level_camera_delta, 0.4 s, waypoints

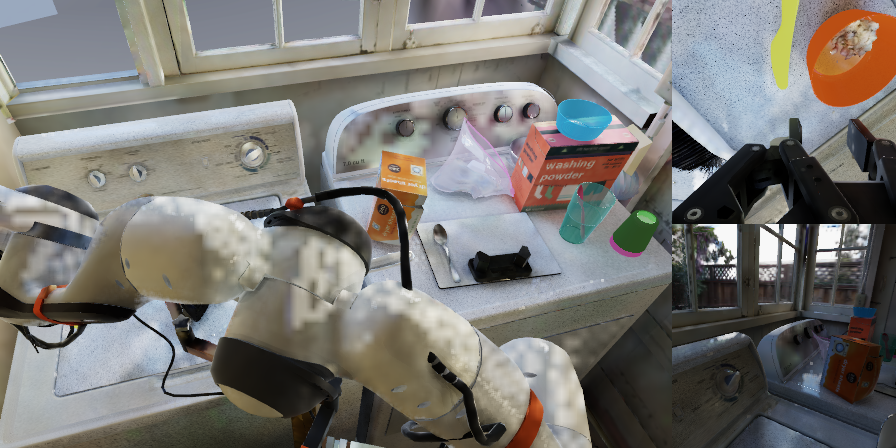R -456 713 582, 4 87 49, -84 -24 49, 36. Camera 869, 1 73 68, 100 -2 0

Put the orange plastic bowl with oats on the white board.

R488586526500497499499
